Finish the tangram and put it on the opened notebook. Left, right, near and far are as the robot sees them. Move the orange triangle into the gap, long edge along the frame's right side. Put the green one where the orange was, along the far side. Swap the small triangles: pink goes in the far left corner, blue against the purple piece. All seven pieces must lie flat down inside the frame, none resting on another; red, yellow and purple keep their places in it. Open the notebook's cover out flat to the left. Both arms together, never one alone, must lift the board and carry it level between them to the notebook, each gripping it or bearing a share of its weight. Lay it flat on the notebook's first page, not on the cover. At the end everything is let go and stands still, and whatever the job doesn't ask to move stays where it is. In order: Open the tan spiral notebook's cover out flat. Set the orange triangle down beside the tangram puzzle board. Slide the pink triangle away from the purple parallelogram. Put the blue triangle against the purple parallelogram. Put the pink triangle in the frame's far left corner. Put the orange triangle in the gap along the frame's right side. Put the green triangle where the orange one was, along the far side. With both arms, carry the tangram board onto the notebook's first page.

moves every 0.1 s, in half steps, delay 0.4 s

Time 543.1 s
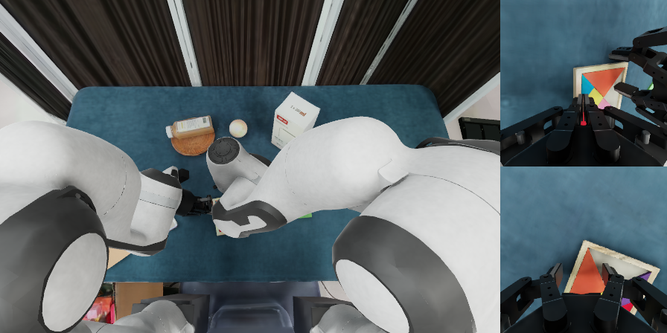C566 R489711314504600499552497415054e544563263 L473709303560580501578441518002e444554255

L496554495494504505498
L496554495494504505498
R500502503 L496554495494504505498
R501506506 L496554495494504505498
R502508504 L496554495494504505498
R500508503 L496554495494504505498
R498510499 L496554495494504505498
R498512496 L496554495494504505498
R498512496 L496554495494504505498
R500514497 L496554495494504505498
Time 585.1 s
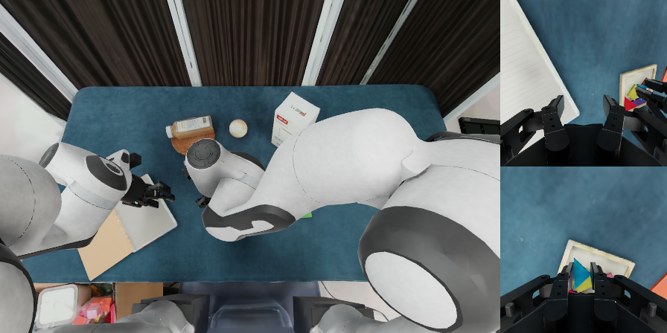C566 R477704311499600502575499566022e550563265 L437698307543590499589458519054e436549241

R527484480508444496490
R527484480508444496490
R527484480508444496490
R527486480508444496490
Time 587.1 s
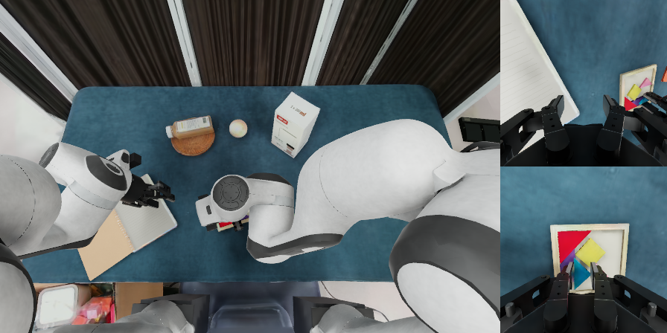C566 R487707302495599514468485594022e555559262 L437698307543590499589458519054e436549241

R494506501
R494506501
R494504501
R494504501
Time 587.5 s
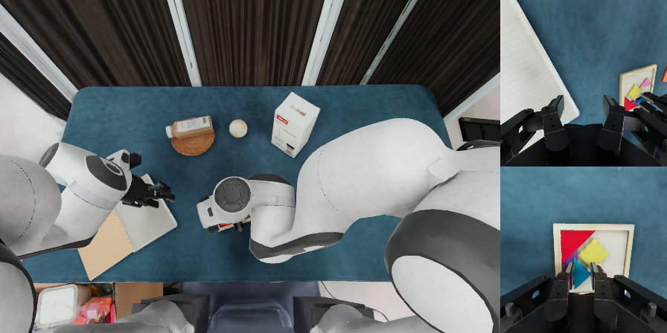C566 R488708301495599514466486593022e555560263 L437698307543590499589458519054e436549241

R496504502
R496502502
R498502503
hold
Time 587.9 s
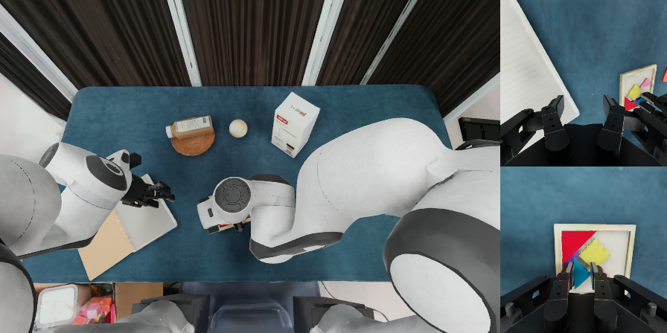C566 R488709301495599513466486593022e555560263 L437698307543590499589458519054e436549241

hold
hold
hold
hold
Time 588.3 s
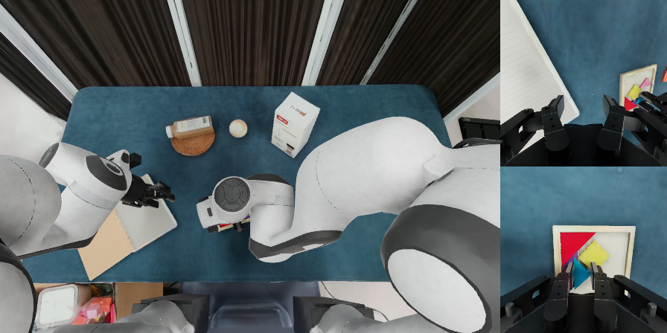C566 R487709301494599513466486593022e555561264 L437698307543590499589458519054e436549241

R501498498501500498514
R501498498501500498510
R501498498501500498510
hold
R503498502
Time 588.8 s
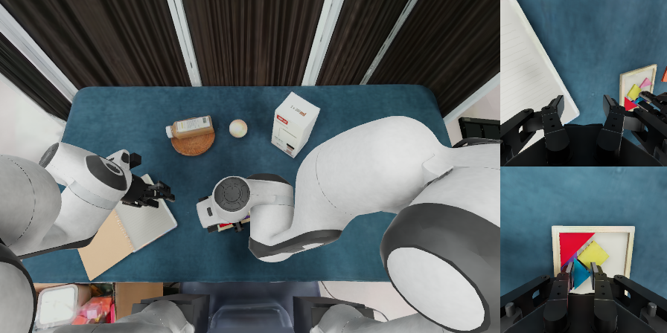C566 R487709302494599513467486593022e555561264 L437698307543590499589458519054e436549241

R503498502
R503498502
R503498502
R503498502
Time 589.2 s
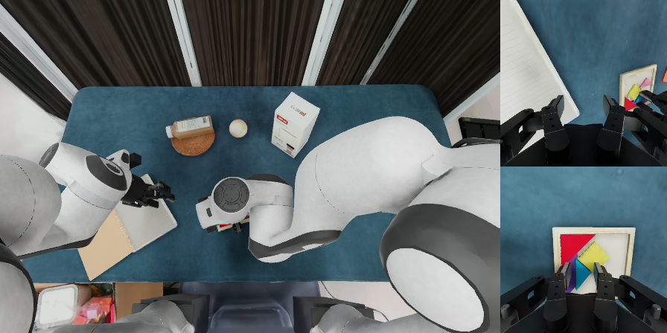C566 R487709301495599513467486593032e554561264 L437698307543590499589458519054e436549241

R503498502
hold
R502498501500500500474
R502498501500500500474
R502498501500500500476
R502498501500500500491
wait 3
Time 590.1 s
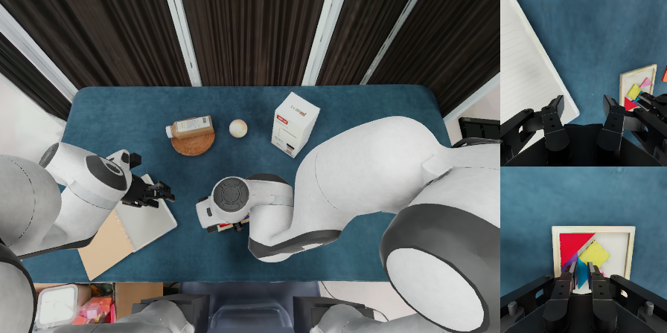C566 R487709302495599513467486593011e554561264 L437698307543590499589458519054e436549241

hold
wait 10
R500482497
R500464500
R512456521492502497529
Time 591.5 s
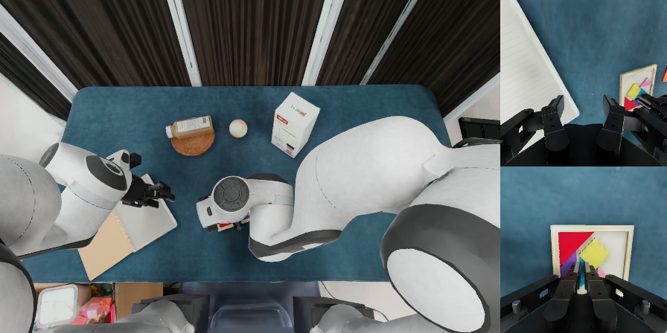C566 R487709302495599513467486593006e555561263 L437698307543590499589458519054e436549241

R524458538490504493529
R530466547488504493527
R520480537491504496515
R509502529490502497500
R501518518490502497500
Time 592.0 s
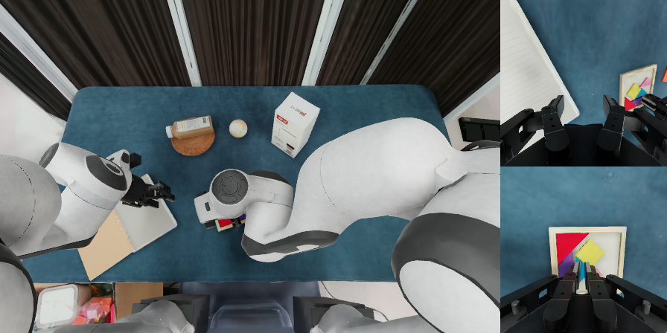C566 R487705304495599511468488594014e556559262 L437698307543590499589458519054e436549241

R495526514488502499500
R490532513487502500500
R489536514488502503500
R488538513488500503500
